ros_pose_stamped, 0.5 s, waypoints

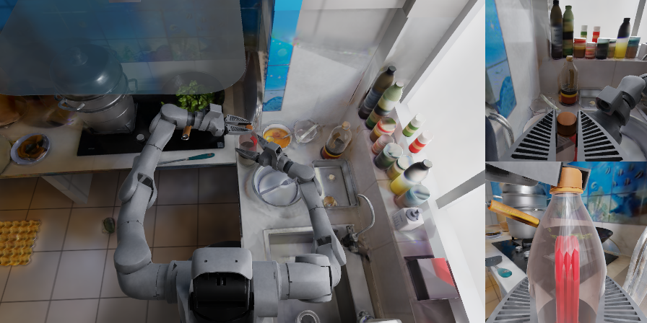R 658 -71 136, 64 74 -20, 76 -65 1, 104. L 646 -81 273, 8 -94 -34, -100 -8 0, 30. Camera -92 -32 1322, 48 -2 -88, -1 -100 2
right_pose: {position: {x: 0.6580, y: -0.0705, z: 0.1355}, orientation: {x: -0.705, y: -0.325, z: -0.574, w: 0.261}}
right_gripper: {position: 0.1038}
left_pose: {position: {x: 0.6456, y: -0.0807, z: 0.2735}, orientation: {x: 0.601, y: -0.554, z: 0.425, w: 0.390}}
left_gripper: {position: 0.0300}

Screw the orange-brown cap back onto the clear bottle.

right_pose: {position: {x: 0.6585, y: -0.0712, z: 0.1356}, orientation: {x: -0.707, y: -0.324, z: -0.572, w: 0.261}}
right_gripper: {position: 0.1145}
left_pose: {position: {x: 0.6468, y: -0.0812, z: 0.2734}, orientation: {x: 0.600, y: -0.555, z: 0.425, w: 0.390}}
left_gripper: {position: 0.0603}
